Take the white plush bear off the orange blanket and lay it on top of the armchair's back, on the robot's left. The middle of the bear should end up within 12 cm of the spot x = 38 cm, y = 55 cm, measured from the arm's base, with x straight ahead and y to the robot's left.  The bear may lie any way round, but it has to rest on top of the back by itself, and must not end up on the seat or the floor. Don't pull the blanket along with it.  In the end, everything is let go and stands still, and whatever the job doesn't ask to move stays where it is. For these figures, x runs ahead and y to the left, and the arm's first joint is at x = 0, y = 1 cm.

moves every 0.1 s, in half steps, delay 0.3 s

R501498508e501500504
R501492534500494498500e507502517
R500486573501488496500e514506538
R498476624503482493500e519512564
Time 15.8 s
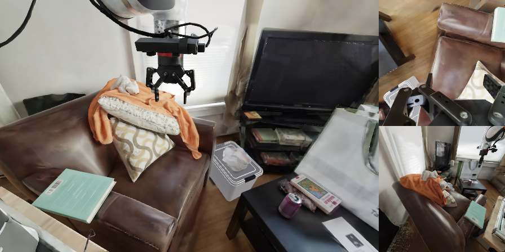C531 R489556364501599487401503515089e411451289

R491472675505474491500e527520591
R477472718505468491500e531532617
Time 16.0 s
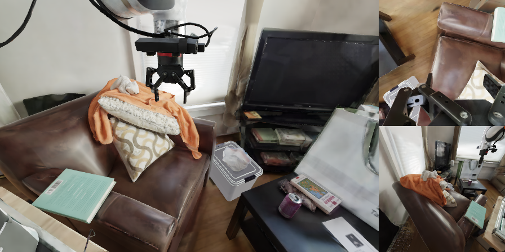C531 R489556365501599487401503514089e411451290

R455478751507464493500e532544639
R426484775507460495500e526558656
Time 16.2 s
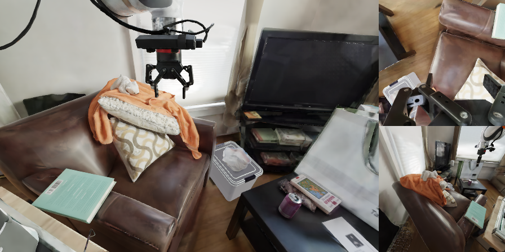C531 R488554370503599488401505511089e411451291

R445494704504472499500e520548622
R423498709506470501500e514560625
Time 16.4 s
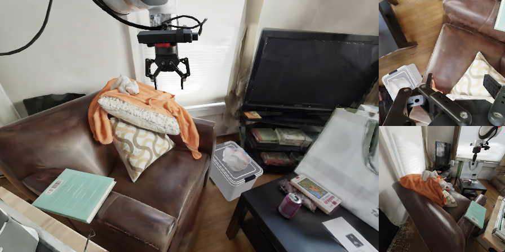C531 R485551388508599491400508501089e412453299

R396502717507466503500e507570630
R353502741509458505500e496586640
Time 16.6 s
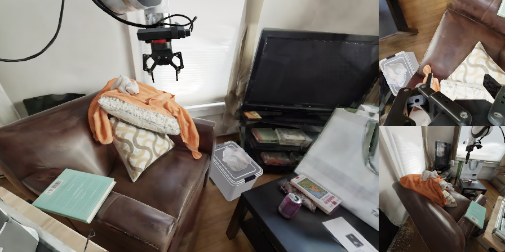C531 R479550407511599494401511492089e414456308

R379502685507468505500e496572610
R357510682507468505500e488582611
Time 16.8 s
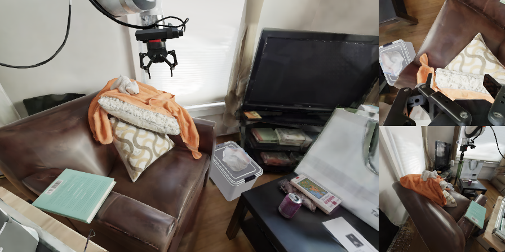C531 R473550421512599497402512484089e414459316

R341516674507466507500e481590610
R316518678510464511500e474602611
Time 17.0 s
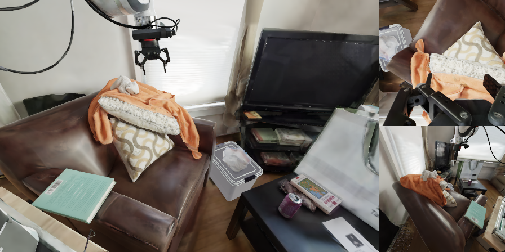C531 R461550437512599502404512475089e413463324

R298522669510462513500e465610608
R305524645508466513500e464608598
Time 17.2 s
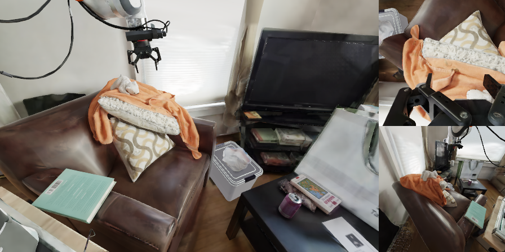C531 R450552450511599505406512467089e411468331

R333522615508472513500e467602581
R373516587506478511500e475586564
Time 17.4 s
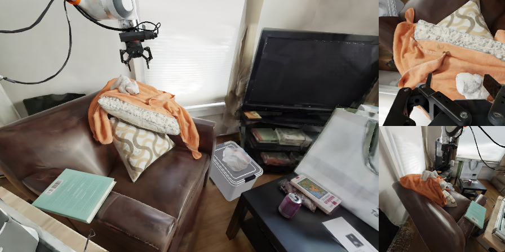C531 R440552459510599507409512461089e410472336

R422508560503484510500e486566546
R465500537501490506500e496546531
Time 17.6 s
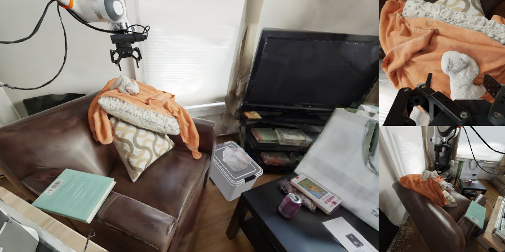C531 R419555472505599511413510452089e406480344

R489494522501494506500
R500492512
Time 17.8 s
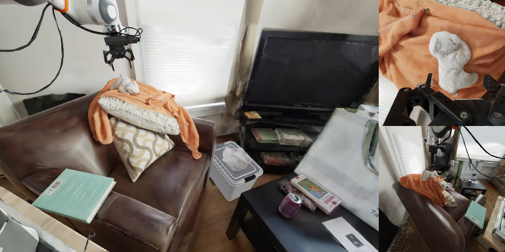C531 R410557476503599513415509448089e403484347

R499492508
R501492504
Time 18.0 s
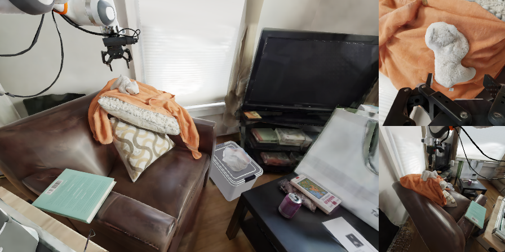C531 R406558479502599514416509446089e402487349

R499494504
R501496504
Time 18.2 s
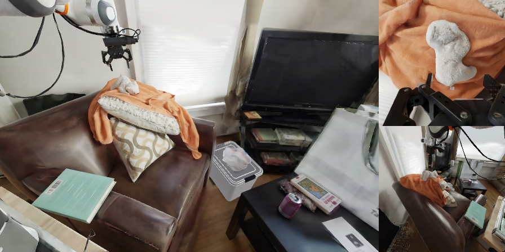C531 R406558480502599514417509445089e402488350

hold
hold
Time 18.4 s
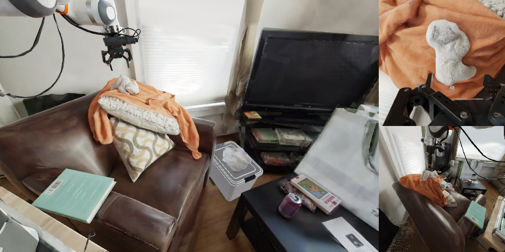C531 R406557480501599514417509445089e403489350

hold
hold
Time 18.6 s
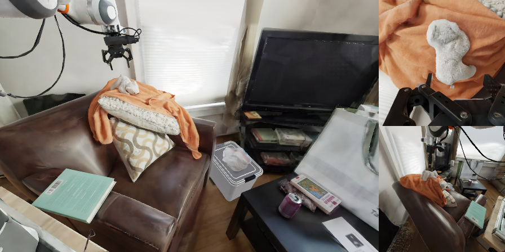C531 R406557481500599514417508445089e403489351

hold
hold
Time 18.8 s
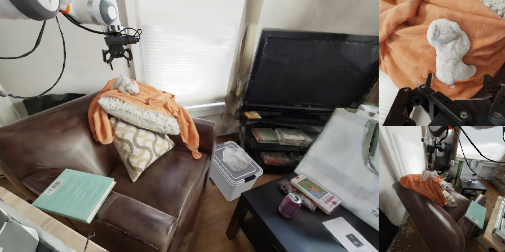C531 R406557481499599514417507445089e403490351

hold
hold
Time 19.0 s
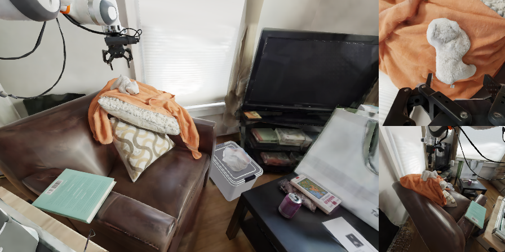C531 R406557481499599514417507444089e403490351

R505528503
R509558509
R512584514502500498500
R511580519
R509580519
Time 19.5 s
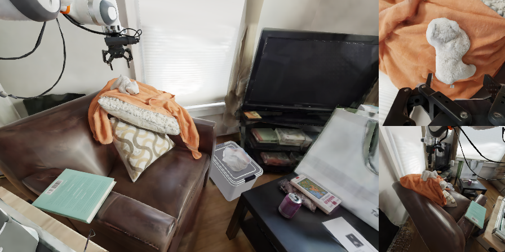C531 R406557481499599514417507444089e403490351

R506570515
R504560514
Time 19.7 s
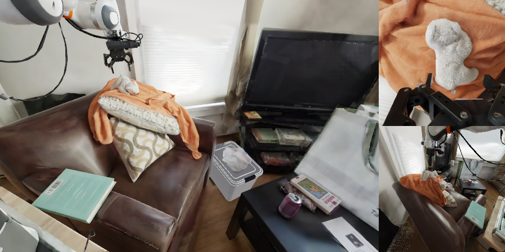C531 R407564482499599513417506445089e404493353

R504552512
R503544510
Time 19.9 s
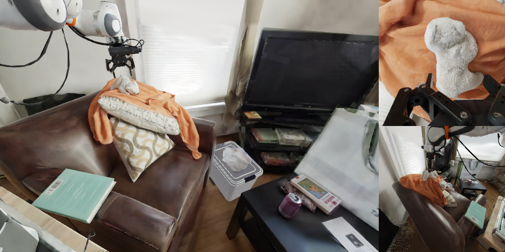C531 R407569483499599513417506445089e404495354

R503536510
R503528510
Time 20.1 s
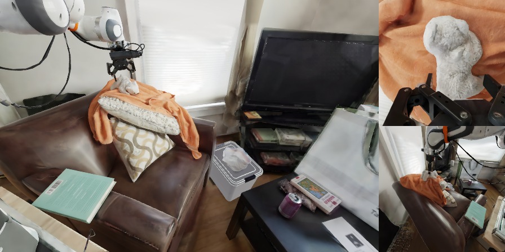C531 R407573483499599513417506445089e404497355

R503520508
R503518508
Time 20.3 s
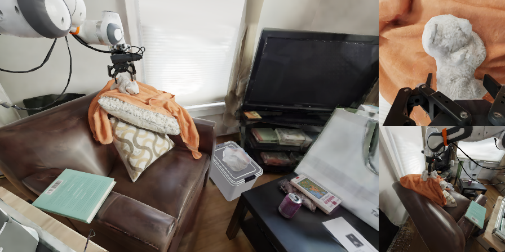C531 R407578484499599513417506445089e404499355

R503518508
R503520508
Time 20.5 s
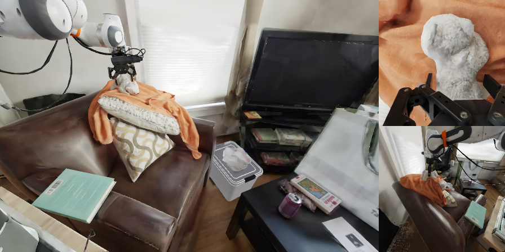C531 R407579484499599513417506445089e404499356

R503520508
R503518508
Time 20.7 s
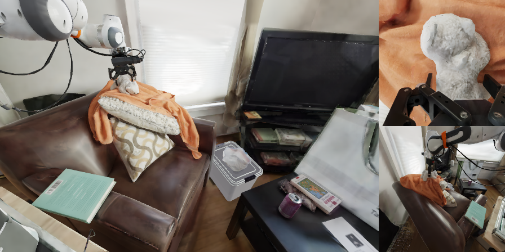C531 R407581484499599513417506445089e404500356

R503512508504500497460
R503508508504500497460
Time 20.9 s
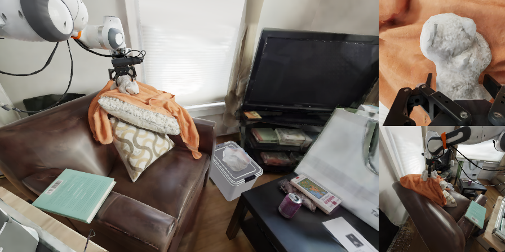C531 R407582484499599513417506445089e404500356

R503504508504500497460
R503502508504500497460
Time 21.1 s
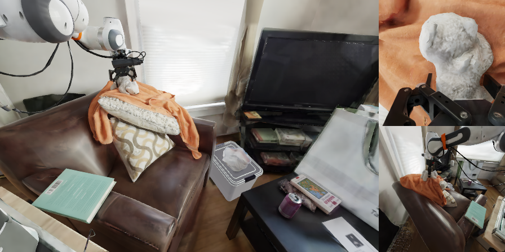C531 R407583484499599513417506445089e404501356

R503506506503500495460
R503506506503500495460
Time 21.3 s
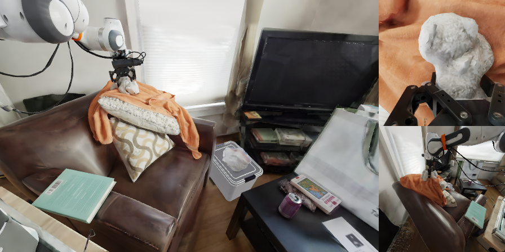C531 R407583485499599513417506445072e404501357

R503506506503500495460
R503506506503500495460
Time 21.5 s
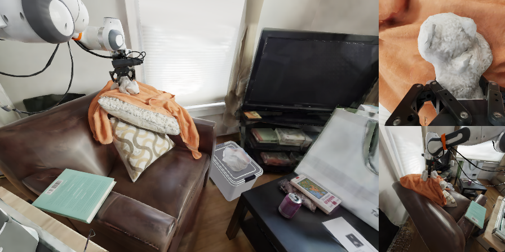C531 R407583485499599513417506445065e404501357

R503506504
R503506504
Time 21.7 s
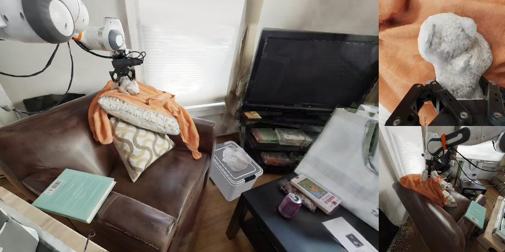C531 R407583485499599513417506445065e404501357

R503506504
R503506504
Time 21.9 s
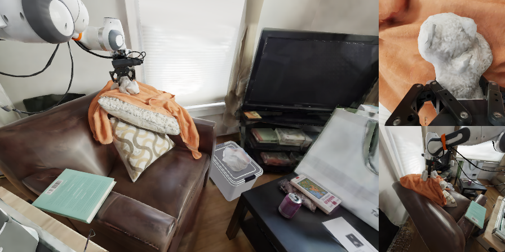C531 R407583485499599513417507445065e404501357

R502506502
R502506502
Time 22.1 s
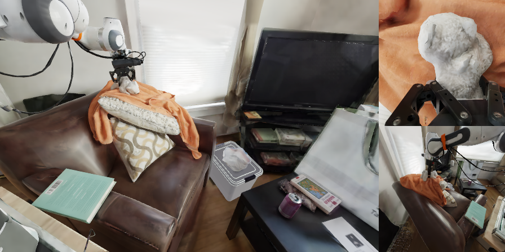C531 R407583485499599514417507445065e404501357

R502506502
R502504502
R502504502
R502504502
R502504502
R502504502
R500480498
R495454495
R482416484501486496490
R468382474499476496490
R451380455497462496490
R438396436495456495490
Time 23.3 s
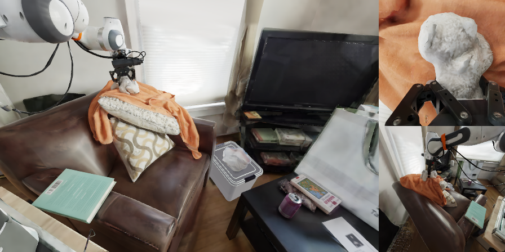C531 R407582486499599515417507444064e404500356

R450430434493464495490
R444464423493462493490
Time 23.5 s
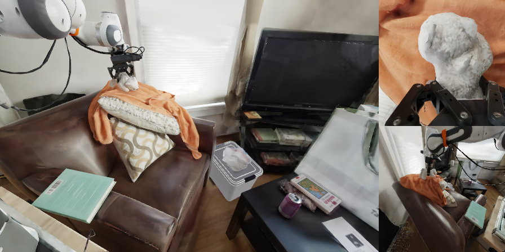C531 R405575486499599517421509440064e403498355

R440486418493458493490
R451494428495466495490
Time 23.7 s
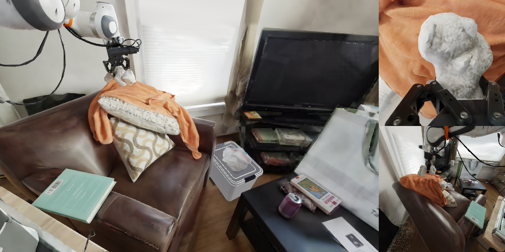C531 R401568486497598517426510434064e403494353

R445496425497462494490
R442496423497458494490
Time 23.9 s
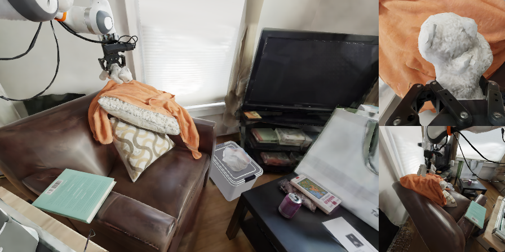C531 R397565483496599517432510427064e402490351

R454494432497466494490
R447494429499464494490
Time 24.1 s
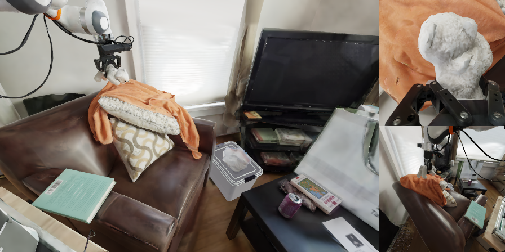C531 R391566478495599515441509420064e401486348

R443494425499460492490
R454492434499464494490
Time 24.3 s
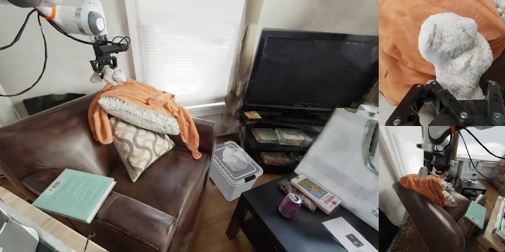C531 R387567475494599514449509414064e400483346

R447494429499462494490
R445494427501458494490
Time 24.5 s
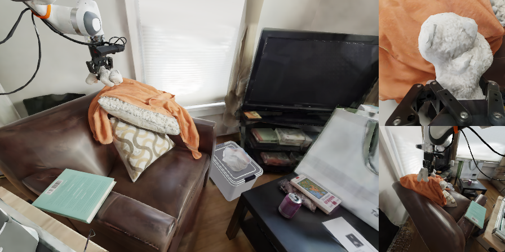C531 R382568472493599514456509410064e399481345

R456494436501466494490
R452494432501462492490
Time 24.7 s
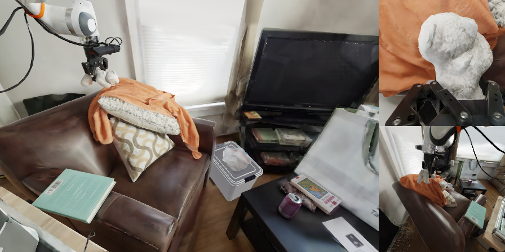C531 R377568468492599513465509407064e399479343

R447496429501458492490
R457494438501466494490
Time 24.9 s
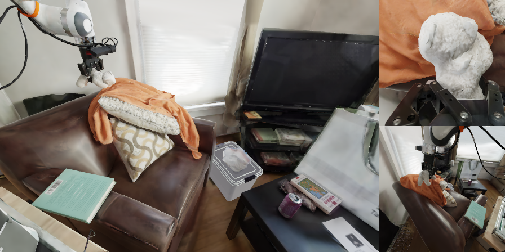C531 R373569465491599512474509404064e398477341

R450494434501462494490
R446496431501458494490
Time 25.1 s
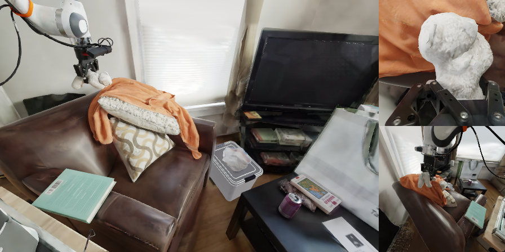C531 R369570462490599512483510402064e397475340

R459494441501466494490
R453494438501464494490
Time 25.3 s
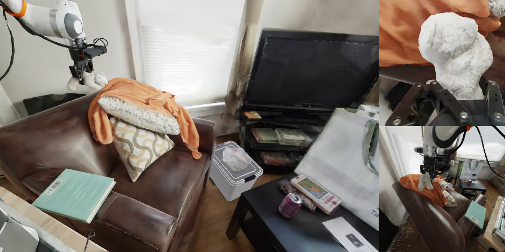C531 R364571458489599511492510401064e397474338

R448496435501460492490
R459494443501466492490
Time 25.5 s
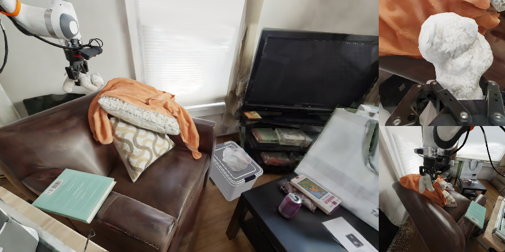C531 R359572455488599510502510401064e396472337

R453496438503462493490
R446496435503458493490
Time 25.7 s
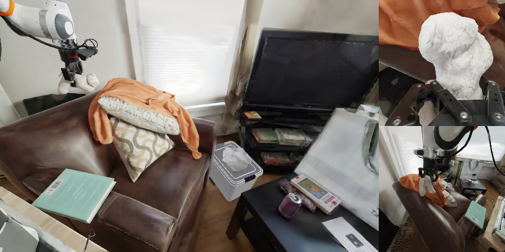C531 R355572452488599509510510401064e395472336

R459494443503464493490
R455494440503462493490
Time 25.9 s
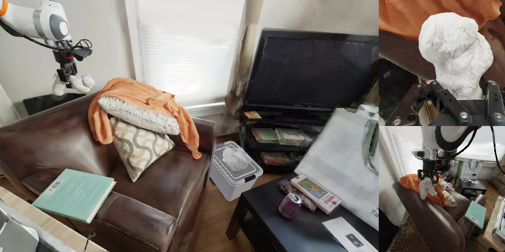C531 R351573449488599508519510402064e395471335

R450496436503458493490
R462494445503466493490
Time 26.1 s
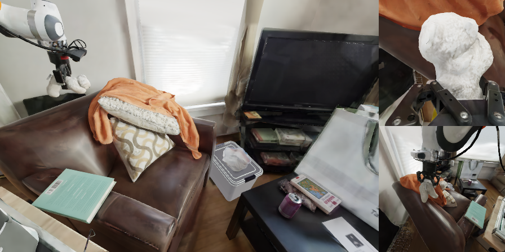C531 R346574445487599507529510405064e394470334

R455496442503462493490
R451498438503458492490
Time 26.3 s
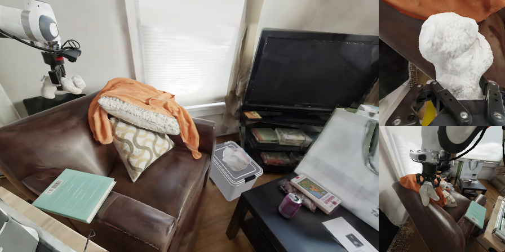C531 R343574443487599506535511407064e393470333

R462496447503466493490
R456500444503464493490
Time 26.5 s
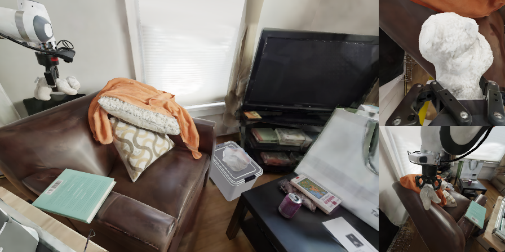C531 R337575439486599505546511412064e392469333

R451504442503460493490
R462502449503466493490
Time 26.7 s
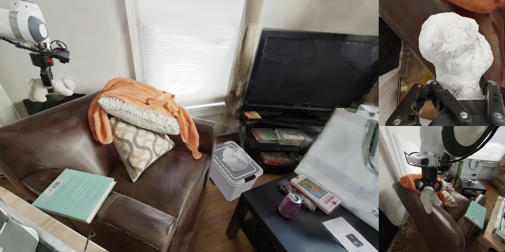C531 R334576436486599504552511415064e392469332

R461518451503470493490
R461534451503474493490
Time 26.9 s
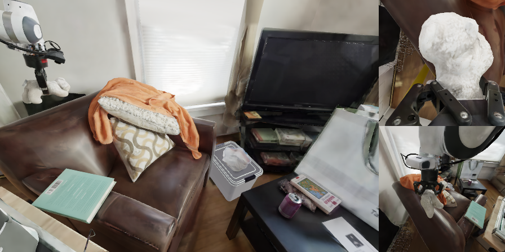C531 R329577432486599503561511421064e391469332

R459546451503476493490
R464562459501482496490
